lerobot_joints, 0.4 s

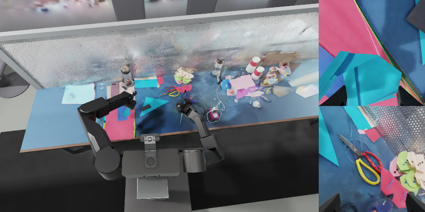R joints -16 32 13 -99 2 32 24, 508 -213 147, 83 40 -37, 55 -54 64, 68. L joints 80 -31 -107 76 93 15 -65, 511 184 83, 0 0 -100, -51 -86 0, 53. Camera -165 -48 1314, 48 0 -88, -4 -100 -2
{"right_j1.pos": -15.7, "right_j2.pos": 32.1, "right_j3.pos": 13.0, "right_j4.pos": -99.3, "right_j5.pos": 1.6, "right_j6.pos": 32.2, "right_j7.pos": 23.7, "right_grip.pos": 68, "left_j1.pos": 79.7, "left_j2.pos": -30.6, "left_j3.pos": -107.1, "left_j4.pos": 76.1, "left_j5.pos": 93.2, "left_j6.pos": 15.1, "left_j7.pos": -65.3, "left_grip.pos": 53}

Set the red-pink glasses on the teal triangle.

{"right_j1.pos": -24.1, "right_j2.pos": 32.9, "right_j3.pos": 18.6, "right_j4.pos": -93.3, "right_j5.pos": 8.8, "right_j6.pos": 36.8, "right_j7.pos": 28.1, "right_grip.pos": 68, "left_j1.pos": 76.4, "left_j2.pos": -33.1, "left_j3.pos": -107.7, "left_j4.pos": 69.4, "left_j5.pos": 91.6, "left_j6.pos": 7.9, "left_j7.pos": -62.0, "left_grip.pos": 51}
